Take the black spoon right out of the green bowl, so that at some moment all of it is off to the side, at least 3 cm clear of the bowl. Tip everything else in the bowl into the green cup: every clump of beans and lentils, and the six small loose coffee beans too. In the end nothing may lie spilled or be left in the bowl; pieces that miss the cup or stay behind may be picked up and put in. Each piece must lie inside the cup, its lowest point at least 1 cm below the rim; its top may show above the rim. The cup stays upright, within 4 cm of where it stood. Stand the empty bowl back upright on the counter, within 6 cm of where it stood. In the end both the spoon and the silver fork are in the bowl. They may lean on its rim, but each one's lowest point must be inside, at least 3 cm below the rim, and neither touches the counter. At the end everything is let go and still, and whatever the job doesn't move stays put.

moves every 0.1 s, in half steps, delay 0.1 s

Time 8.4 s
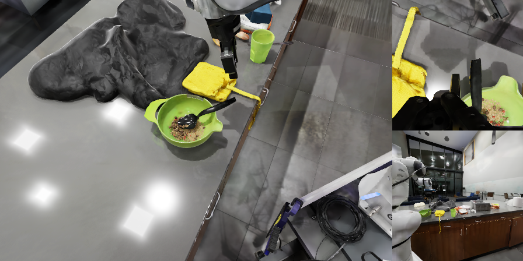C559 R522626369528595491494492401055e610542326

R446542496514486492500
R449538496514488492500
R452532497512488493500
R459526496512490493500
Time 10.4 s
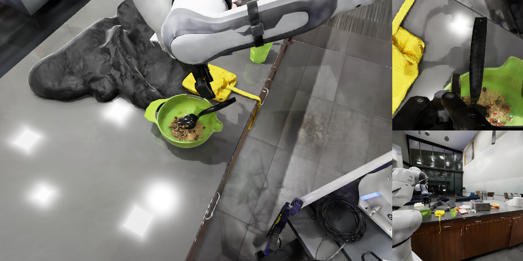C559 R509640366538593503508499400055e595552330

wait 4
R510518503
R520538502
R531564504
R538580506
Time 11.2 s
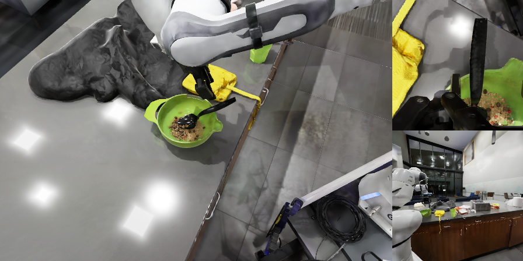C559 R510642366539592503508499400055e594552331

R533574507
R532566505
R526552505502500506500
R524544504502500506500
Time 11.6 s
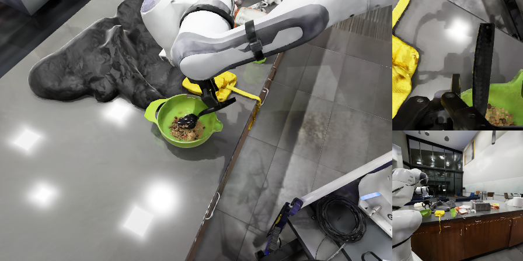C559 R514652366540591502508498400055e595552332

R524536504503500508500
R521530504503500508500
R521524504503500508500
R521520504502500506500
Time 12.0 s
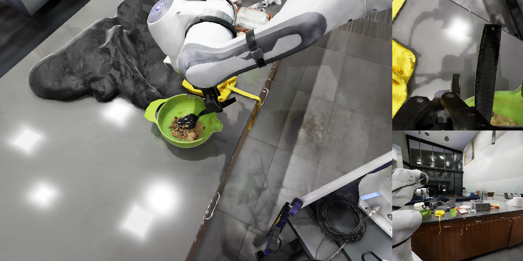C559 R515658366540592501508498400055e595552332

R519516505502500506500
R519516505502500506500
R518516504503500508500
R515512503503500508500
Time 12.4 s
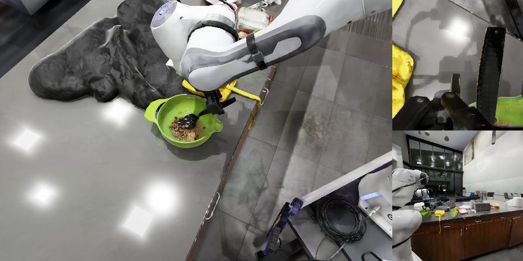C559 R517660366540592501507498400055e595552332

R515508503503500508500
R512502503502500506500
R512498503502500506500
R512498503502500506500
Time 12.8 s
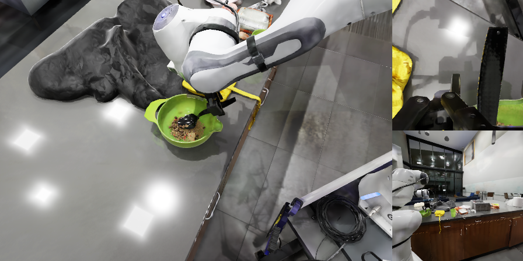C559 R517662366540592501507498400055e595552332

R512498503502500506500
R514498502
R513500497
R510502497
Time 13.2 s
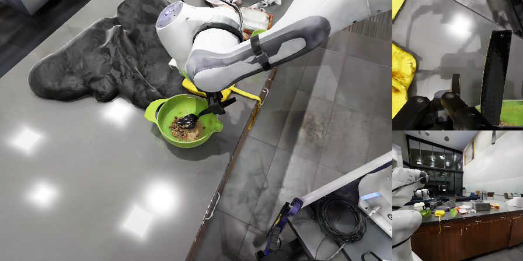C559 R518661367538592502507500400055e597551332

R505504496
R500504497
R496504498
R496502498
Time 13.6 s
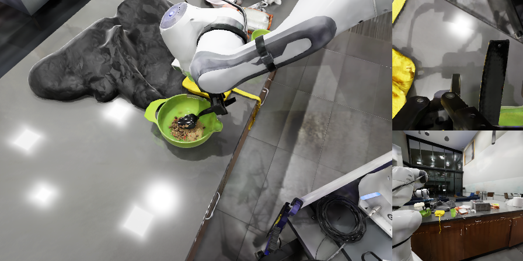C559 R519661367538593503507500400055e598550331

R494502499
R494502499
R494502499
R494502499
R494502499
R494502499
R494502499
R494502499500500500460
R496502501500500500460
R497502500500500500460
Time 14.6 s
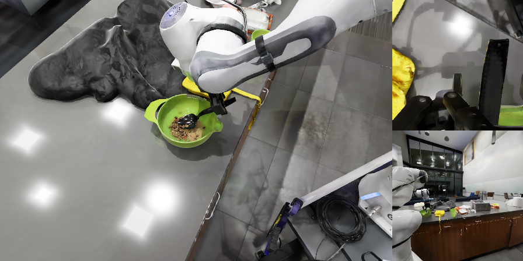C559 R519661367537593503507500400048e598550331

R497502500500500500460
R499500498500500500466
R499500498500500500475
R499500498500500500480
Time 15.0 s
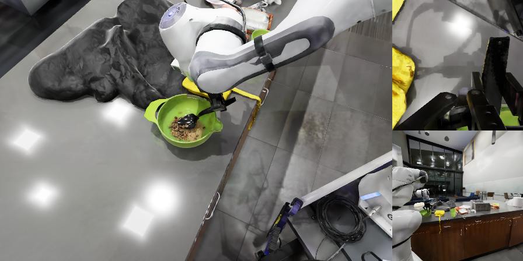C559 R519661367537593502507500400020e598550331

R499500498500500500480
R500500500500500500480
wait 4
R504474499
R512448499
R516418495501500502490
R525390490500500503490
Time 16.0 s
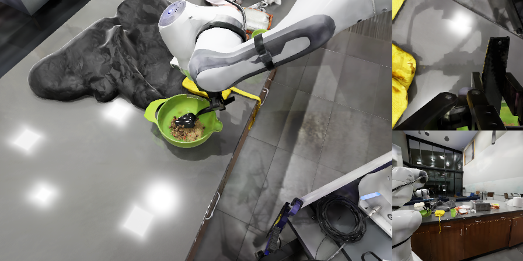C559 R518660367536593502507500400020e598550331

R513388465499500516490
R500396442499502528490
R488430423499502534490
R483464412501502537490
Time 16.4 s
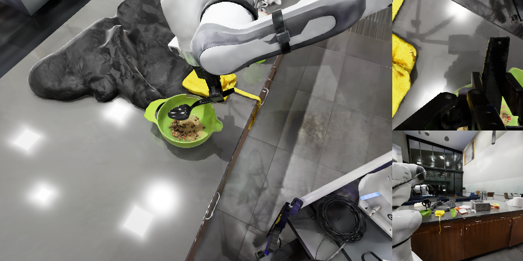C559 R514645363527596501506499400020e604545327

R482490415503502533490
R482510415502504529490
R481518416502506526490
R478522416503506523490
